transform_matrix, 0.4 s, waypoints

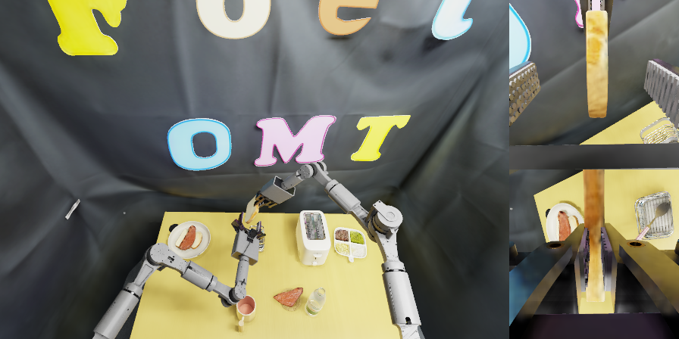R 653 -55 360, 21 48 -85, -17 -84 -51, 8. L 597 -23 333, 99 -11 -13, -16 -85 -51, 79. Camera -51 -6 1287, 70 -3 -71, -1 -100 3
right matrix: 0.963 -0.171 0.209 0.653 -0.252 -0.843 0.475 -0.055 0.095 -0.510 -0.855 0.360; gripper: 0.008
left matrix: 0.049 -0.162 0.986 0.597 -0.522 -0.845 -0.113 -0.023 0.852 -0.509 -0.126 0.333; gripper: 0.079

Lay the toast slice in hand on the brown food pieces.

right matrix: 0.964 -0.169 0.208 0.652 -0.250 -0.846 0.472 -0.055 0.096 -0.506 -0.857 0.360; gripper: 0.002
left matrix: 0.053 -0.169 0.984 0.597 -0.522 -0.845 -0.117 -0.022 0.851 -0.508 -0.133 0.333; gripper: 0.024
